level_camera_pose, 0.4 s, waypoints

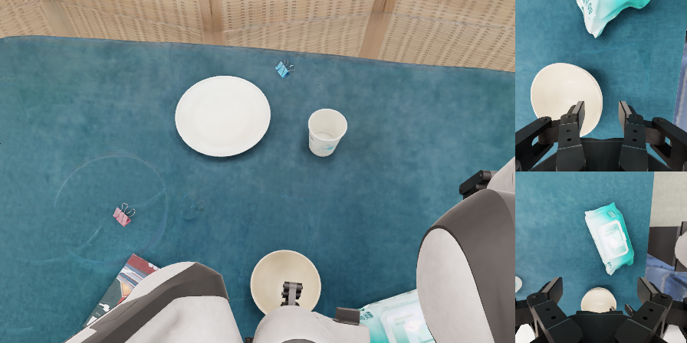R 231 488 122, 2 100 -1, -10 -1 -99, 85. L 45 696 77, 4 97 24, -10 25 -96, 40. Camera 788, 0 90 43, 100 0 0
R558622280502600499490499401085 L511674269504597524490525404040

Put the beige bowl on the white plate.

L510685273503597526489526404040
